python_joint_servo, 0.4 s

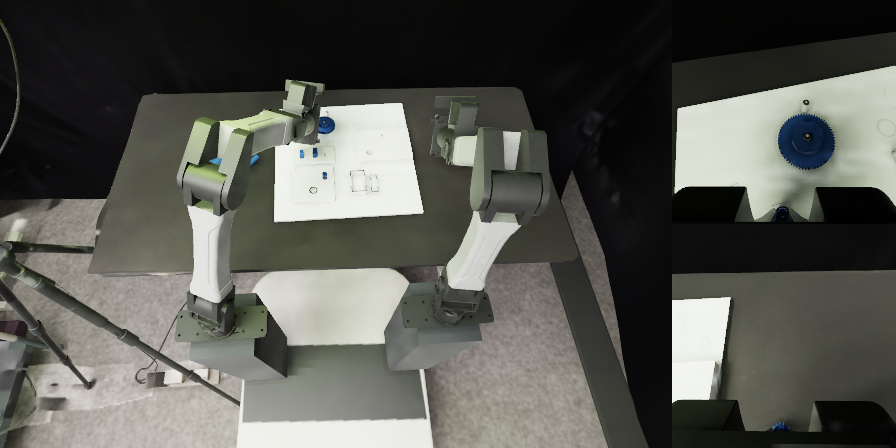R joints -8 103 51 14 -3 -2, 440 -308 33, 78 -6 -62, -8 -100 0, 12. L joints -25 122 85 -8 -8 -8, 491 42 35, 69 -17 -71, -23 -97 1, 10. Camera -192 2 830, 46 -2 -89, -6 -100 -1
right.servo_j([-0.147, 1.804, 0.898, 0.239, -0.055, -0.040])
right.gripper.move(0.012)
left.servo_j([-0.433, 2.138, 1.483, -0.137, -0.137, -0.143])
left.gripper.move(0.010)

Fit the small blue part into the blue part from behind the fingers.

right.servo_j([-0.146, 1.767, 0.903, 0.208, -0.055, -0.040])
right.gripper.move(0.002)
left.gripper.move(0.000)
